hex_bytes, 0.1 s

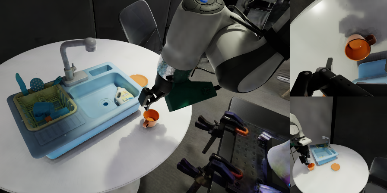R 83 414 396, -8 98 19, -90 1 -44, 84. Camera 520, 7 69 72, 100 -10 0

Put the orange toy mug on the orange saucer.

80180181180080080000E
